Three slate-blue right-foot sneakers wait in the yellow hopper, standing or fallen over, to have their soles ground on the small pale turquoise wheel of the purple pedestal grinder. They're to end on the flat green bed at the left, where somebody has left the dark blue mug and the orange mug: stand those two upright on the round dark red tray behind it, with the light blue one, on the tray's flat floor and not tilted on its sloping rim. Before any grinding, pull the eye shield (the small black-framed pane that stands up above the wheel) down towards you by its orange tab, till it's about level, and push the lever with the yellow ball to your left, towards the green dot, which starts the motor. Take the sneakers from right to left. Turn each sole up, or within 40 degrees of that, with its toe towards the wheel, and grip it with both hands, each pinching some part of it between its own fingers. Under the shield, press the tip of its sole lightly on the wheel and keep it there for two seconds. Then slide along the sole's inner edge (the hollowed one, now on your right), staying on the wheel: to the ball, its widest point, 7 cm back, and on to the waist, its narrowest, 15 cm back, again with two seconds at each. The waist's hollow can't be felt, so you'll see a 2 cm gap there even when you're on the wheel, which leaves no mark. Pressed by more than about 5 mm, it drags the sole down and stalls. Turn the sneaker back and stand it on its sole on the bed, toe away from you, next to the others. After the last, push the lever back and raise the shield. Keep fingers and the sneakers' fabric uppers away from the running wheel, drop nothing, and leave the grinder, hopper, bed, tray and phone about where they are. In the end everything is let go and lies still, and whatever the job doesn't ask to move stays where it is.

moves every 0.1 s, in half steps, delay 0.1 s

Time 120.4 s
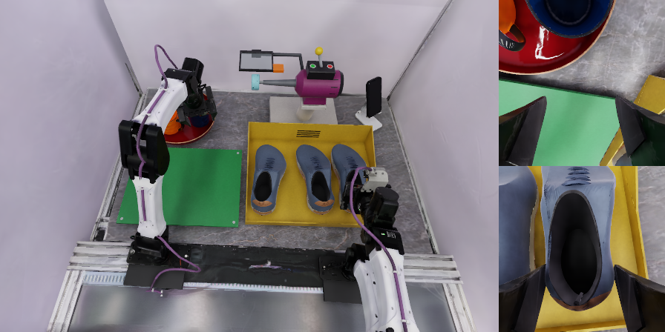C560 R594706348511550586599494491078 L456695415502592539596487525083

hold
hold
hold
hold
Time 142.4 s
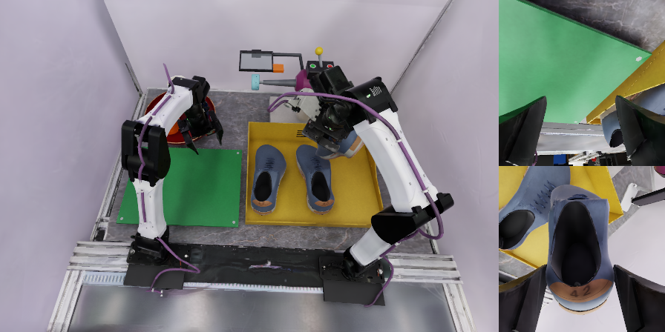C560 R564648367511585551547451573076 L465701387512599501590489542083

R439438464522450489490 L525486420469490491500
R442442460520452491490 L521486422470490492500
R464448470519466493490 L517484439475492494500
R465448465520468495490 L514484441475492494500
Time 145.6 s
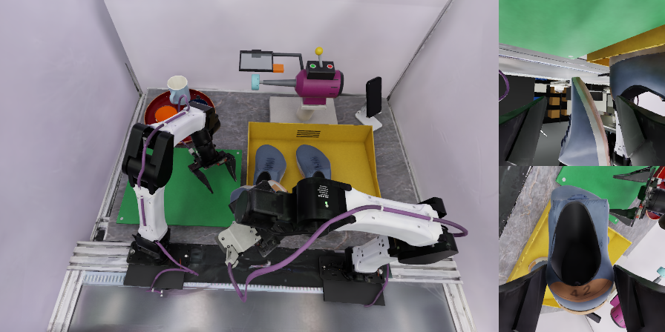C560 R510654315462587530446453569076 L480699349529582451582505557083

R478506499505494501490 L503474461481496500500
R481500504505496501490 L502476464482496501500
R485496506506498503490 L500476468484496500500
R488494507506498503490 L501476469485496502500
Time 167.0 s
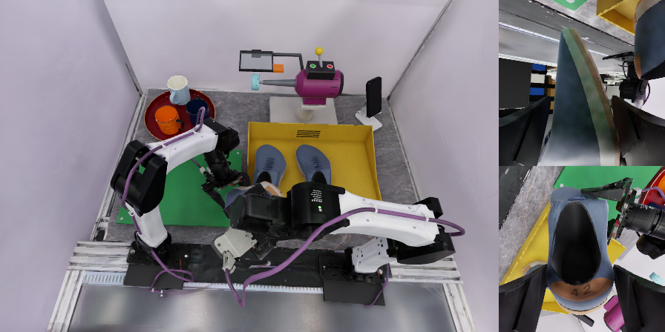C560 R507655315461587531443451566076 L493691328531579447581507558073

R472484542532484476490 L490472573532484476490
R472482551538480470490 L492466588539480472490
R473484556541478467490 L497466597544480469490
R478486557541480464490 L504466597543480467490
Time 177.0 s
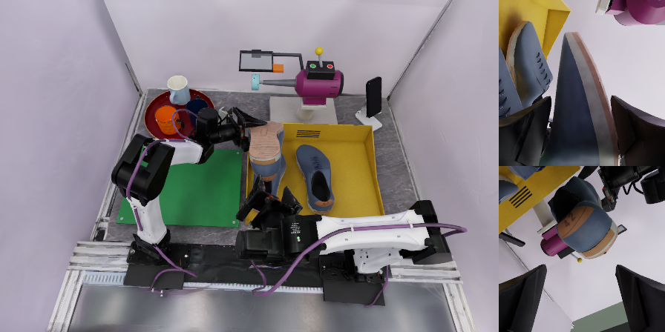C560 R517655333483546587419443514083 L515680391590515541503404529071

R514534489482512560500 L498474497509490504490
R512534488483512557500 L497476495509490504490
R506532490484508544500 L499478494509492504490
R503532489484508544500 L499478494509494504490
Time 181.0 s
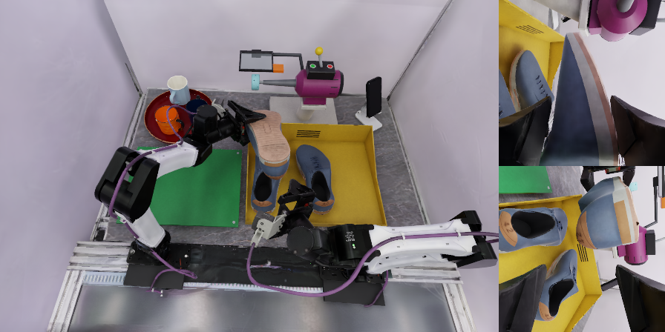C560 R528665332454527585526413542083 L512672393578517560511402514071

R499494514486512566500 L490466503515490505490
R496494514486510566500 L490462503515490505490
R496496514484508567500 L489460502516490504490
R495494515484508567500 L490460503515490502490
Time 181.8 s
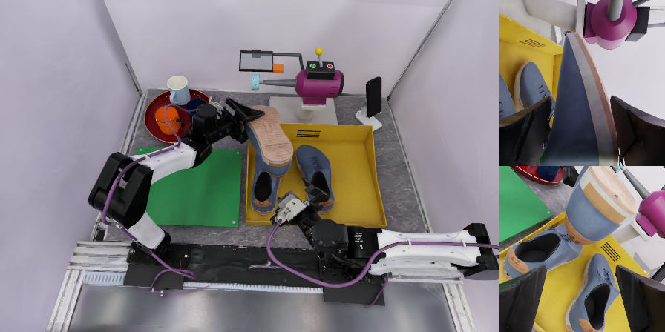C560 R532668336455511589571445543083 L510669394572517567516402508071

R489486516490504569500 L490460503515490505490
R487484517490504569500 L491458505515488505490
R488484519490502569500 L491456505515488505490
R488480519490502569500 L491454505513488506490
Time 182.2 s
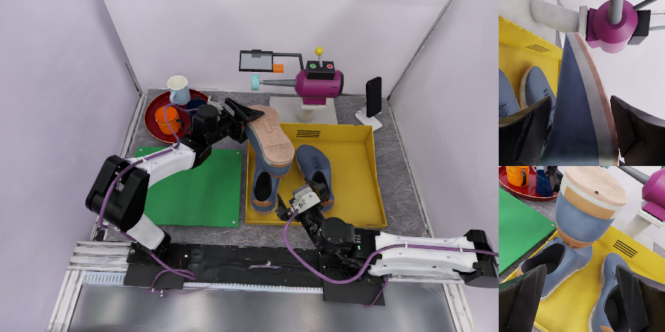C560 R533670339458503591586469541083 L509669394568519570520402507071

R487478517490500569500 L491452505513490506490
R487478517491500568500 L491450505514490508490
R486478511495498554500 L495448508514492504490
R487480513496498551500 L495444508515492502490
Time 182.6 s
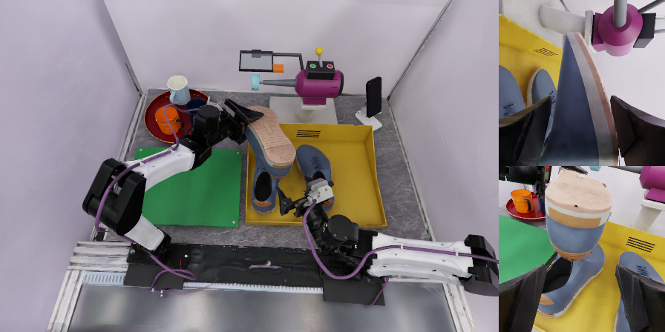C560 R533669342463495593593496537083 L508670394564523573526404508071

R487480513496496551500 L495442508515492502490
R488482512496498544500 L495442508515492502490
R488486507498496532500 L497440506516494500490
R484486500501494521500 L498440508514496496490
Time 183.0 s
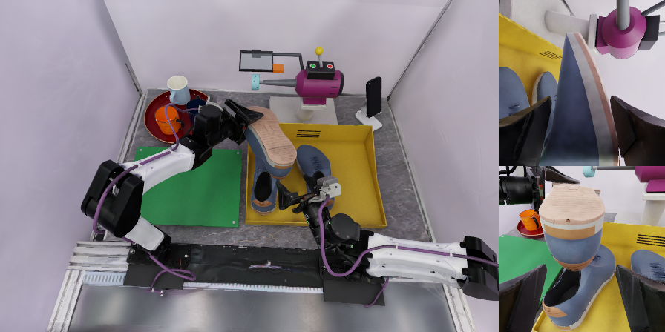C560 R533668344466490594592515535083 L508670394561525575530405508071

R488490500501494513500 L498442508513498495490
R488492500501494509500 L500442507513498495490
R488494500500494504500 L501442506515500494490
R490496499501494502500 L501444506515500494490
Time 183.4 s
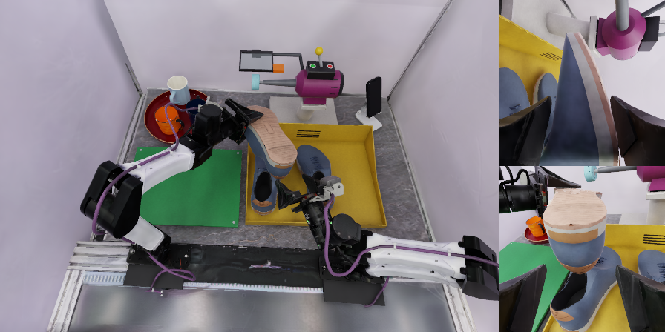C560 R532667344466488593591521536083 L507669394560525576530405508071

R493498500 L499458503510500494490
R496496500 L501478502507500496490
L501494502
L502502503
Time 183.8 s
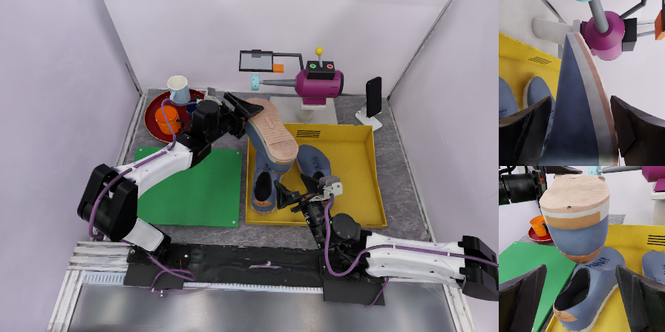C560 R531667344464488593590521538083 L507662395561520577528404503071

L502504503
L503506501
L501506502
L501510502
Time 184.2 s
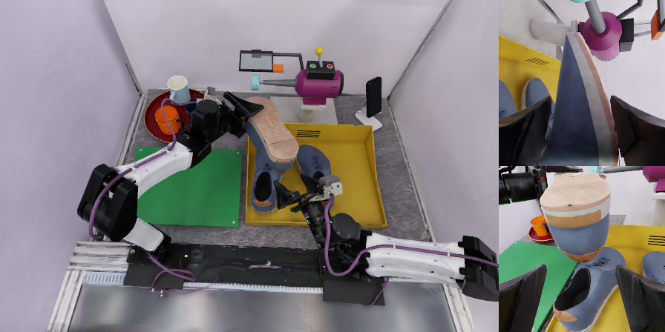C560 R531667344464488592590521538083 L508661395561518577527404501071

L501512502
L502512499
L500514500
L500514500
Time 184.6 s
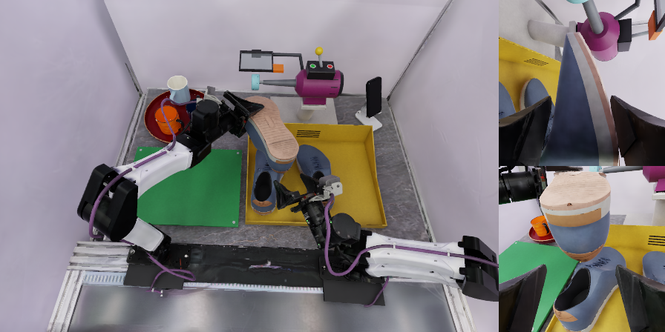C560 R531667344464488592590521538083 L508661395561518577527404501071

L500514500
L500512500
L500512500
L500510500
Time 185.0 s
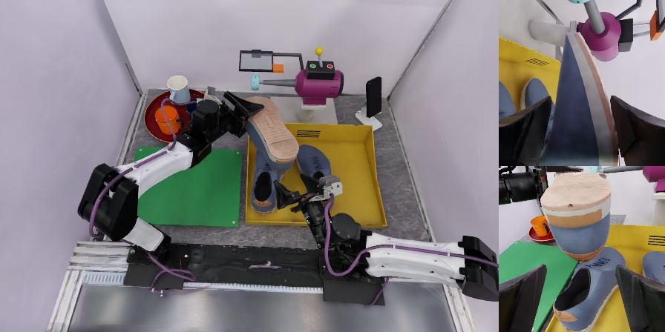C560 R531667344464488592590521538083 L508661395561518577527404501071

L499508498
L499506498
L499506498
L499506498
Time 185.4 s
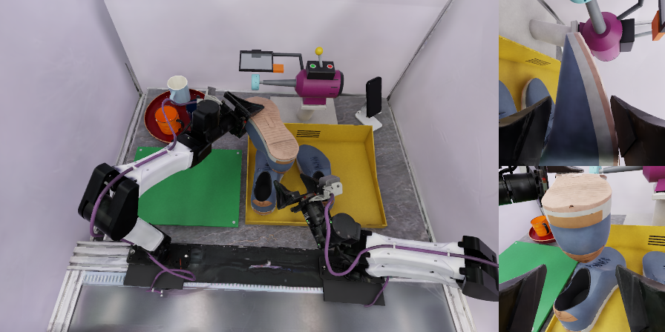C560 R531667344464488592590521538083 L508662395561518577527404501071

L499506498
L499504498
hold
hold
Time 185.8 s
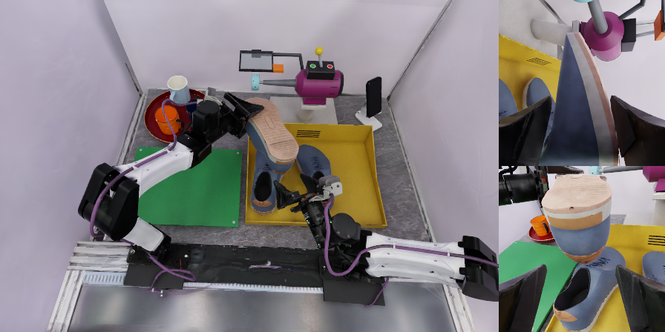C560 R531667344464488592590521538083 L508662395561519577528404502071

hold
hold
hold
hold
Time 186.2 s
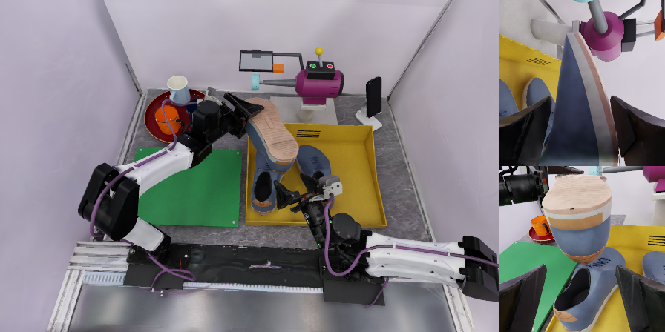C560 R530667344464488592590521538083 L508662395561519577528404502071

hold
hold
hold
hold
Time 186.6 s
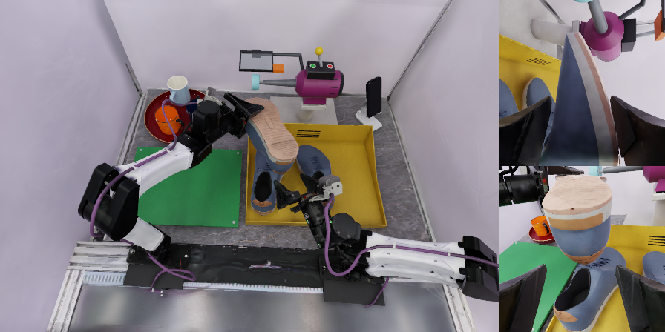C560 R530667344464488592590521538083 L508662395561519577528404502071

hold
hold
hold
hold
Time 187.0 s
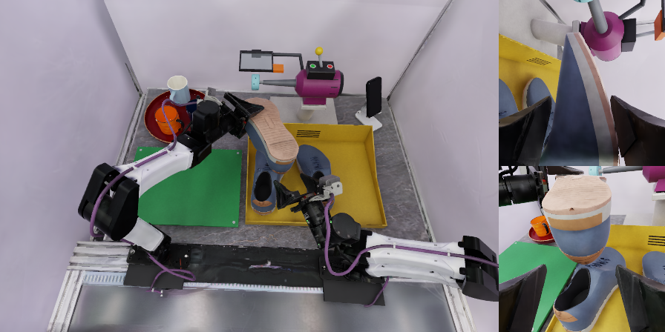C560 R531667344464488592590521538083 L508662395561519577528404502071

hold
hold
hold
hold
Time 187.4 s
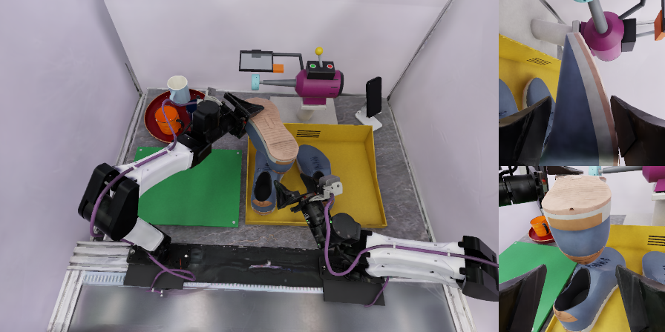C560 R531667344464488592590521538083 L508662395561519577528404502071

hold
hold
hold
hold
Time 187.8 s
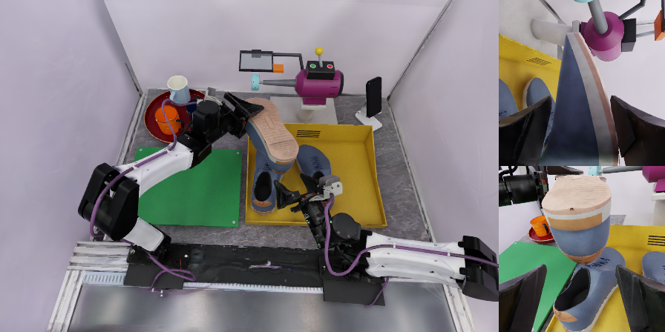C560 R531667344464488592590521538083 L508662395561519577528404502071

hold
hold
hold
hold
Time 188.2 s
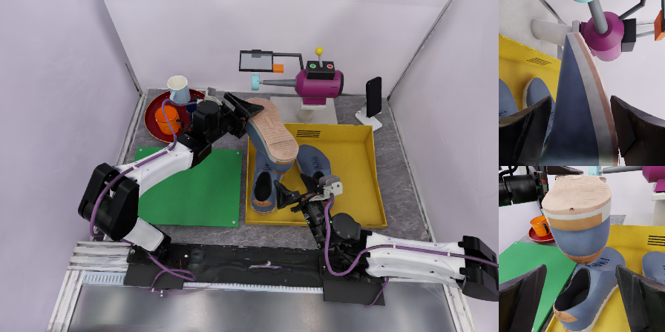C560 R531667344464488592590521538083 L508662395561519577528404502071

hold
hold
hold
hold
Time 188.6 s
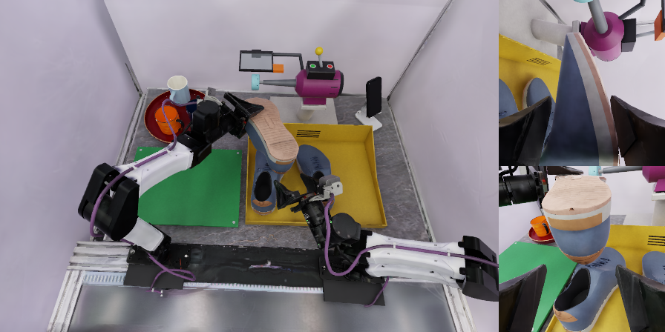C560 R531667344464488592590521538083 L508662395561519577528404502071

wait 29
R494502510500504496500
R488502519498506492500
R483502531498508489500
R482500536498508489500
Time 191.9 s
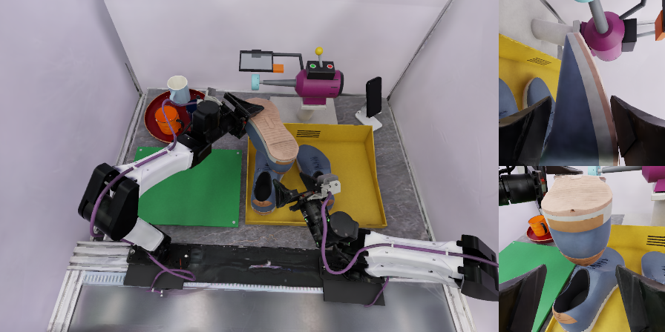C560 R530667345465489593591520536083 L508663395561519577528404502071

R483498538500504493500
R483494534
R482492525
R481490518504494502500
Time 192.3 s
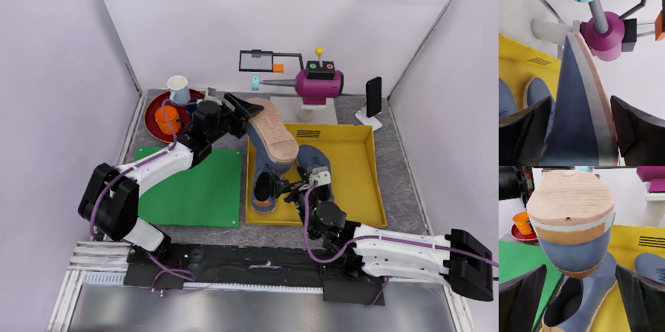C560 R529669352470493595594514530083 L508663395561519577528404502071

R481486516503492505500
R481486516503492505500
R484488512502494503500
R481488511502494503500
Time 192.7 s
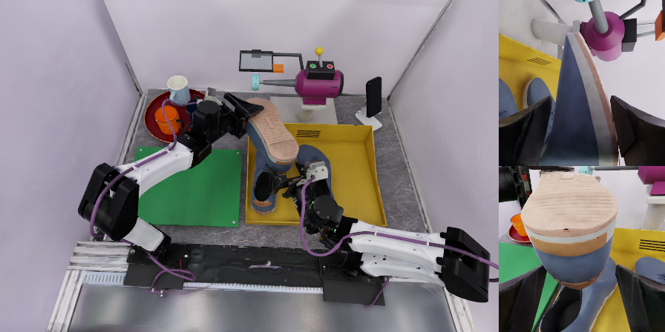C560 R528668355470493595594514531083 L508663395561519577528404502071

R482488513503494505500
R483490515503494505500
R487492510503494505500
R488490503501494506500
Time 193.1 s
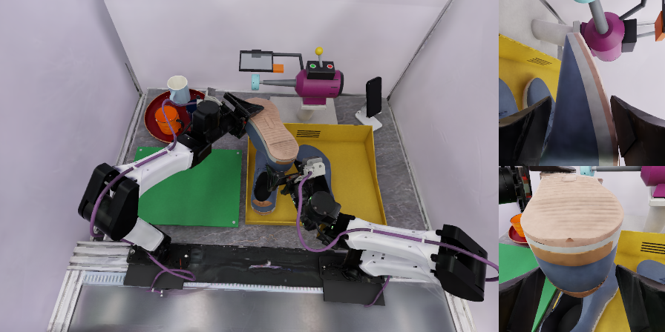C560 R526668357470494595594513531083 L508663395561519577528404502071

R490488499501494506500
R490488499501494506500
R492490498501496506500
R492492498501496506500
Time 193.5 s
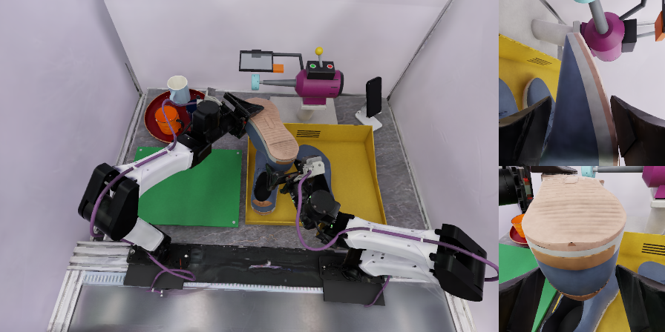C560 R526668357469493595594513532083 L508663395561519577528404502071

R493494500500496504495
R495494499502496503495
R496496500502498503492
R496496498501498502492
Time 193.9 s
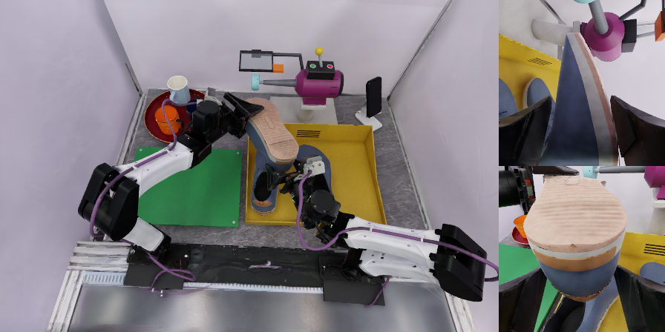C560 R525668357468493595593514533079 L508663395560519577528404502071

R497496499501498502492
R497496499501498502492
R497496499501498502492
R497496499501498502495
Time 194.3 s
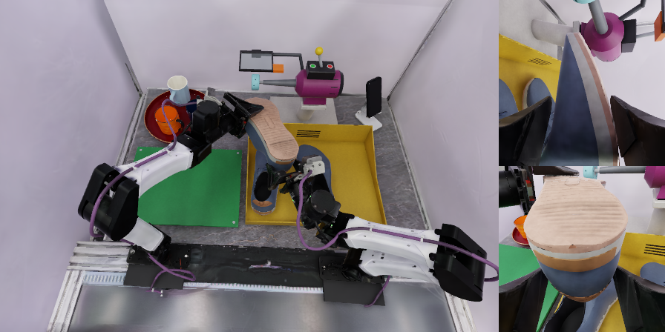C560 R525668357468493595593515533075 L508662395560519577528404502070

R497496499501498502495
R497498499501498502506
R497498499
R497498499
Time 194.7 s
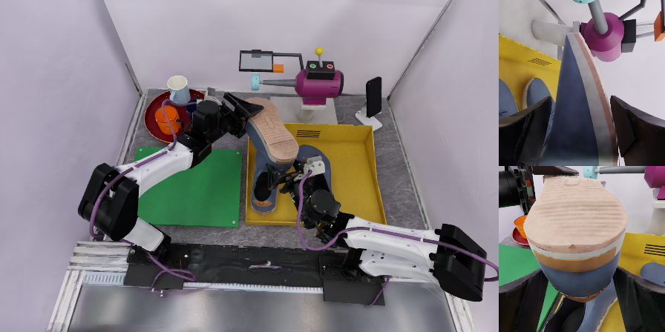C560 R525667357468492595593515533074 L508662395560519577528404502070

R497498499
R496498498
R496498498
R497498499
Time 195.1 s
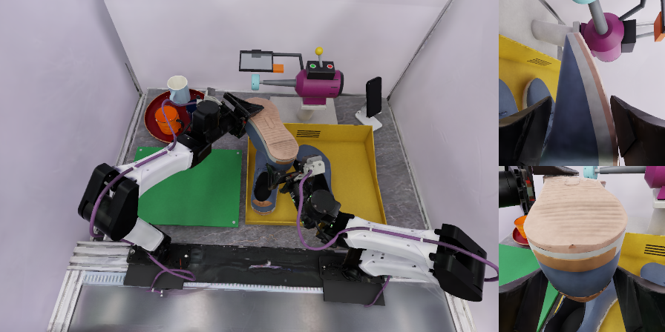C560 R525667357468492594593515533074 L507662395560519577528404502070

R499498498
R499498498
hold
hold
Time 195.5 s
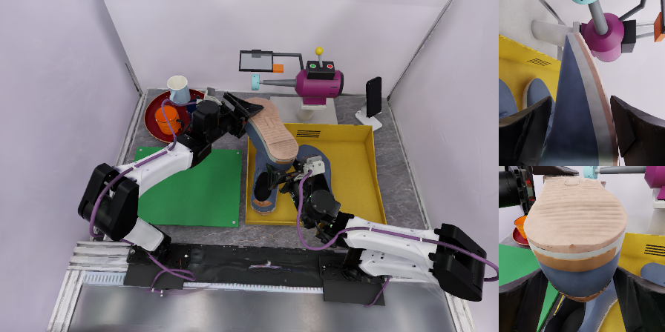C560 R525667357468492594593515533074 L507662395560519578528404502070

hold
hold
hold
hold
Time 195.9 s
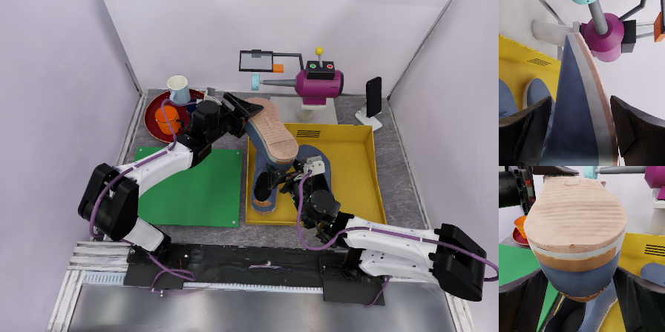C560 R525667357468492594593515533074 L507662395560519578528404502070

hold
hold
hold
hold
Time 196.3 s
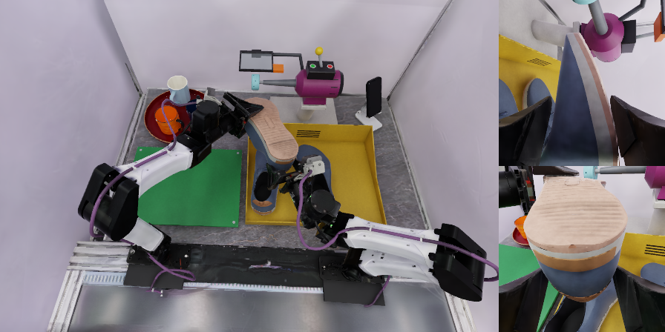C560 R525667357468492594593515533074 L507662395560519578528404502070

hold
hold
hold
hold
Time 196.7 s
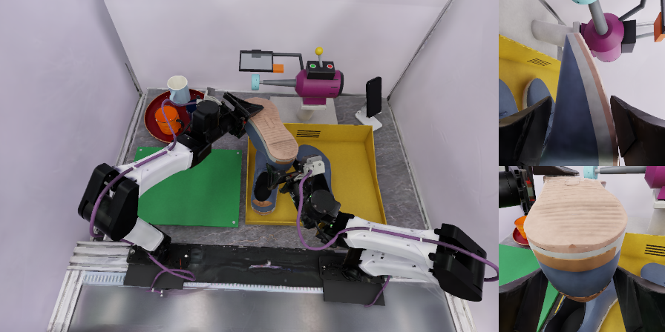C560 R525667357468492594593515533074 L507662395560519578528404502070

hold
hold
hold
hold
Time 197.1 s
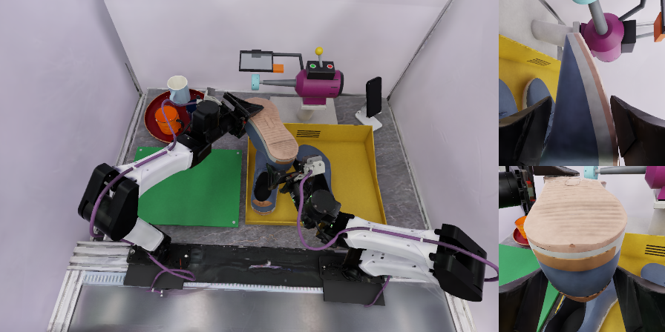C560 R525667357468492594593515533074 L507662395560519577527404502070

hold
hold
hold
hold
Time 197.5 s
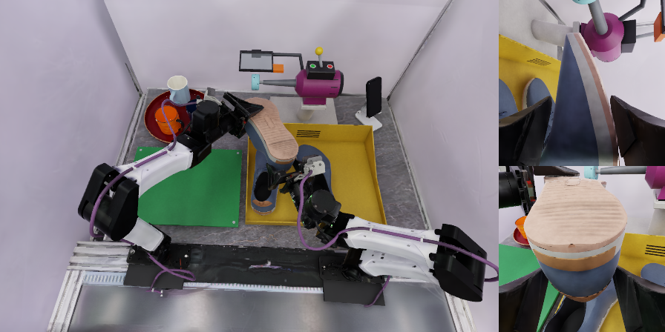C560 R525667357468492594593515533074 L507662395560519577527404502070

hold
hold
hold
hold
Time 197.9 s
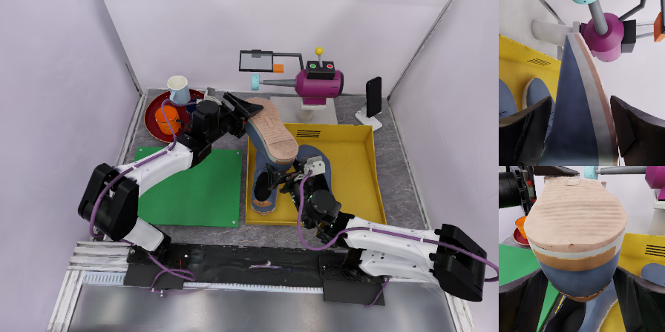C560 R525667357468492594593515533074 L507662395560519577527404502070

hold
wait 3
R495498508 L496500509
R493496516 L493498516
R490494522 L491496524
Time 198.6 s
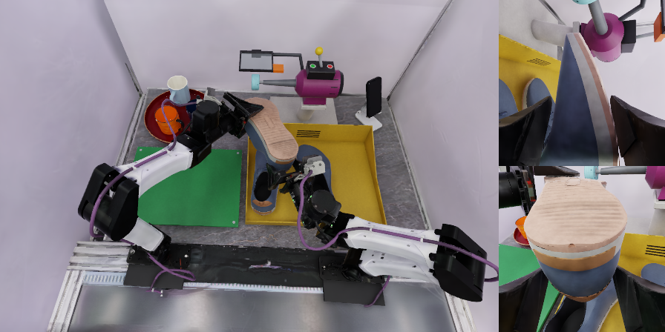C560 R525667357467492594593515533074 L507662395560519578527404502070

R489492528 L495494526
R488490530 L497492530
R489486532 L498488532
R490486527 L501488525
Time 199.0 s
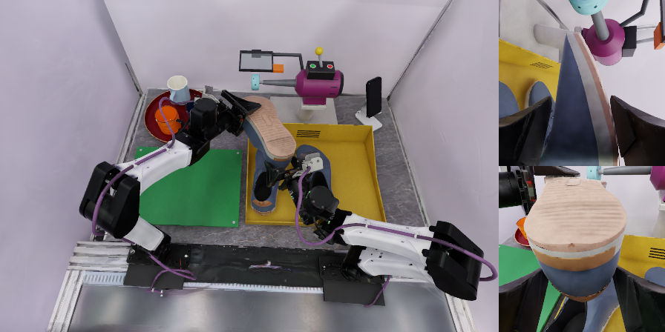C560 R524668360466492594592515535074 L505663398560519578528404502070

R491488524 L502490522
R492488521 L502490522
R491488524 L500490523
R493488523 L503490521
